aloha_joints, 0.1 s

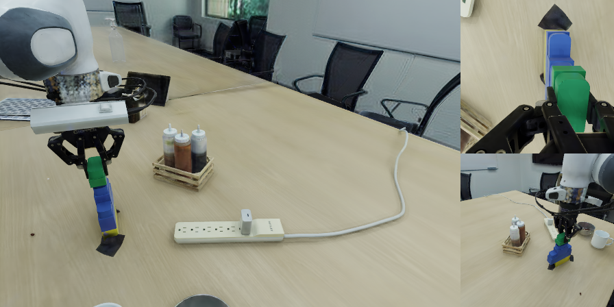R joints -1 17 27 -125 -12 140 -37, 503 243 162, -1 0 -100, -93 36 1, 31. Camera 371 -262 502, 63 57 -53, 70 -71 6
[-0.017, 0.302, 0.467, -2.179, -0.201, 2.445, -0.642, 0.35]

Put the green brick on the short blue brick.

[-0.016, 0.311, 0.466, -2.167, -0.202, 2.439, -0.642, 0.00]
